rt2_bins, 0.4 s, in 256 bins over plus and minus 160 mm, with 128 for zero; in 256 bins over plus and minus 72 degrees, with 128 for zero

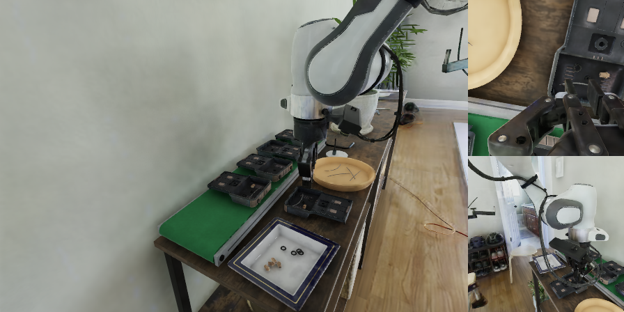R 562 -72 60, -1 1 -100, -19 98 1, 20. Camera 380 463 390, 55 -73 -42, -82 -57 -7

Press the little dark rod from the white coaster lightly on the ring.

0 132 52 144 128 128 72 198
